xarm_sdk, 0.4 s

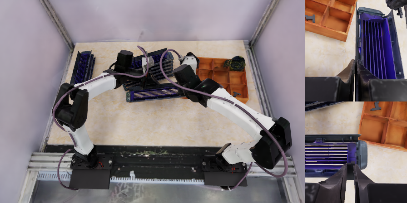R 294 -120 204, 74 9 -67, 10 -99 -3, 11. L 339 -7 162, 2 -96 -29, -96 -10 26, 4. Camera -184 -40 956, 48 6 -88, 3 -100 -6
right.set_servo_cartesian([293.6, -120.3, 203.8, -177.2, -47.8, 3.5])
right.set_gripper_position(108)
left.set_servo_cartesian([338.7, -7.4, 161.9, 138.7, -67.1, -45.3])
left.set_gripper_position(35)

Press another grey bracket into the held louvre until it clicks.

right.set_servo_cartesian([294.9, -120.0, 196.7, -179.1, -46.8, 4.8])
right.set_gripper_position(45)
left.set_servo_cartesian([337.5, -7.4, 159.8, 138.8, -66.5, -45.3])
left.set_gripper_position(0)
